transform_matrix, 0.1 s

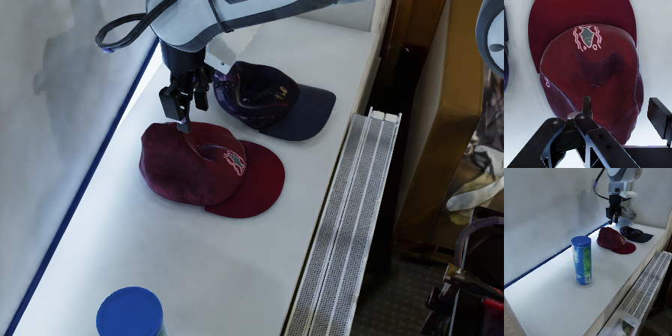R 694 -162 170, -5 7 -100, 4 100 7, 58. Camera 349 439 848, 24 -60 -77, -93 -37 0
matrix: -0.998 0.042 -0.050 0.694 0.038 0.997 0.068 -0.162 0.053 0.066 -0.996 0.170; gripper: 0.058

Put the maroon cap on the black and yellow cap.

matrix: -0.995 0.045 -0.085 0.687 0.037 0.995 0.093 -0.152 0.089 0.089 -0.992 0.169; gripper: 0.057
